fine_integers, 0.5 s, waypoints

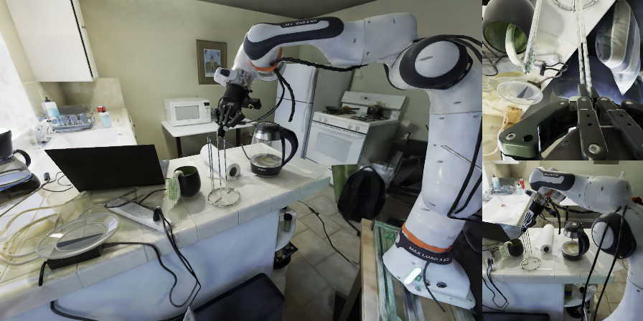R 646 164 581, 2 58 -81, -100 5 1, 5. Camera 269 674 771, 46 -79 -42, -86 -51 1
64588,16444,58103,-18135,19115,5886,536

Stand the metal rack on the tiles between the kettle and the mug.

64610,16272,58299,-18063,19250,5768,32
